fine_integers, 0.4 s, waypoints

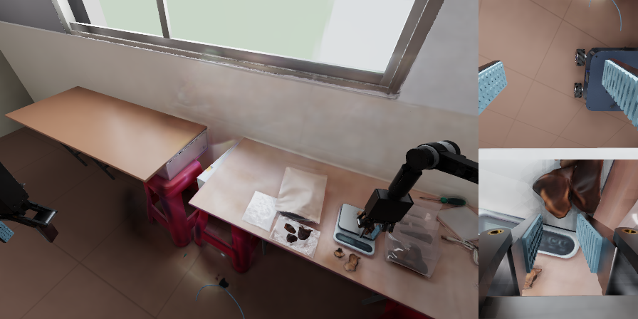R 527 -449 46, -1 0 -100, -21 -98 1, 33. L 364 445 315, -3 1 -100, 1 -100 -1, 84. Base. Camera 107 4 764, 75 -1 -66, -1 -100 0
52668,-44853,4608,31190,-3261,-116,3329,36355,44490,31481,-31286,-125,428,8440,0,0,0

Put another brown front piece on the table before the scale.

53495,-44702,4574,31201,-3285,-100,1900,36347,44494,31489,-31285,-112,428,8440,0,0,-1
